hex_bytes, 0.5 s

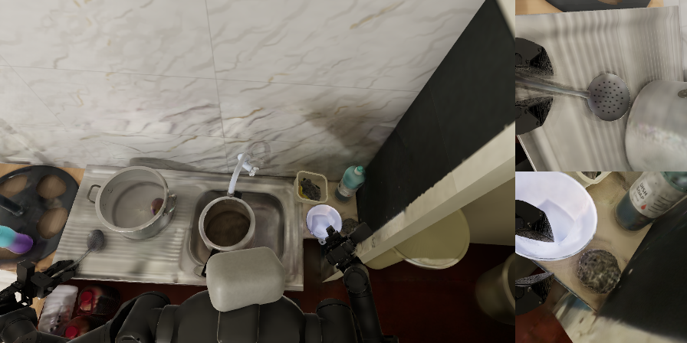R 349 1233 345, 22 85 48, 60 27 -75, 41. L -705 1271 230, 35 68 64, 90 -6 -43, 27. Camera 1280, 2 89 46, 100 -2 0

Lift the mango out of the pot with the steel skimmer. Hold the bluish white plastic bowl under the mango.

7F88068388007FF7FFFFF7F77F38127F281A800FFF
